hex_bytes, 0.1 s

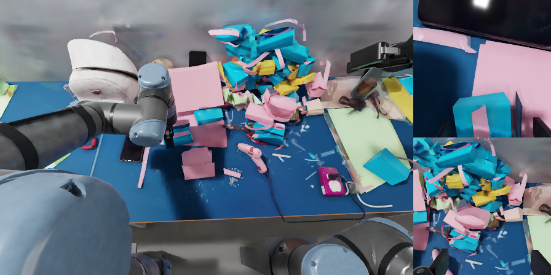R 333 317 316, -2 87 49, 100 0 4, 88. L -116 712 361, 0 100 0, -18 0 98, 88. Camera 743, 2 90 44, 100 -3 0

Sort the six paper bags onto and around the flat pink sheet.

8008008008008008000037E88068007FE8007F3002
